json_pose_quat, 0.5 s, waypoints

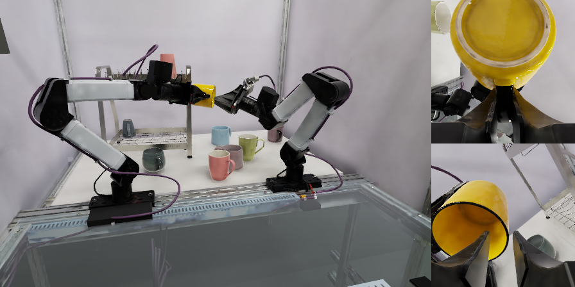R 225 -65 297, 48 79 38, 78 -19 -60, 27. L 164 13 324, 67 -73 -17, 9 -15 99, 12. Camera -824 188 469, 92 -22 -31, -23 -97 0
{"right": {"position": [0.225, -0.065, 0.297], "rotation": [0.630, -0.550, -0.089, -0.541], "gripper": 0.027}, "left": {"position": [0.164, 0.013, 0.324], "rotation": [0.597, 0.717, 0.265, 0.245], "gripper": 0.012}}

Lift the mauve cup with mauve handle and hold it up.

{"right": {"position": [0.212, -0.088, 0.255], "rotation": [0.572, -0.657, -0.051, -0.488], "gripper": 0.028}, "left": {"position": [0.180, 0.048, 0.363], "rotation": [0.619, 0.691, 0.226, 0.298], "gripper": 0.000}}
